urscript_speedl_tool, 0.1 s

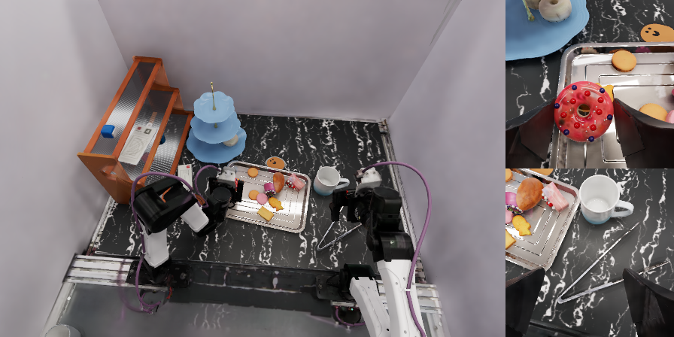R 308 766 392, -12 53 84, 99 0 15, 91. L -65 917 546, 19 23 95, 98 2 -20, 69. Camera 973, 2 83 56, 100 -2 0

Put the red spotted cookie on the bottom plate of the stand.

speedl(in_tool([0.000, 0.000, 0.000, 0.00, 0.00, 0.00]), a=5) # right
rq_move(0) # right
speedl(in_tool([0.083, 0.004, -0.015, -0.06, 0.04, -0.03]), a=5) # left
rq_move(76) # left
